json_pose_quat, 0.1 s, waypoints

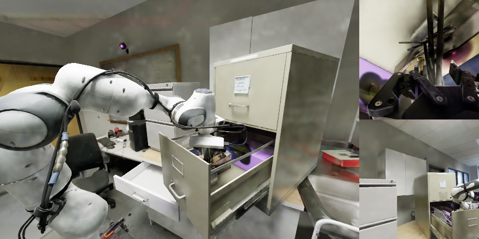R 490 -269 298, 32 8 -94, -26 97 0, 61. Camera -86 -492 638, 81 53 -24, 54 -84 -5
{"arm": {"position": [0.490, -0.269, 0.298], "rotation": [0.167, -0.130, 0.977, 0.020], "gripper": 0.061}}

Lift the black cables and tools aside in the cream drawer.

{"arm": {"position": [0.493, -0.266, 0.285], "rotation": [0.168, -0.131, 0.977, 0.022], "gripper": 0.060}}
